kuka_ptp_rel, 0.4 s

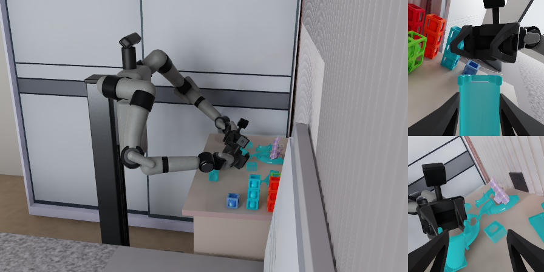R joints 5 35 -9 -112 47 22 -49, 477 -53 171, 38 92 0, 81 -34 -47, 60. L joints -33 44 -57 -81 63 -10 -60, 450 29 152, 7 -100 -6, -91 -9 39, 39. Camera 480 -1755 855, -9 93 -34, 100 10 0

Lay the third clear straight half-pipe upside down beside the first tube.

R: PTP_REL {A1 -8.02, A2 2.98, A3 -1.60, A4 1.99, A5 -5.18, A6 5.50, A7 -0.07}
R: GRIP(60.0)
L: PTP_REL {A1 -8.55, A2 -2.10, A3 -7.44, A4 -1.18, A5 -16.63, A6 7.41, A7 9.97}
L: GRIP(33.6)
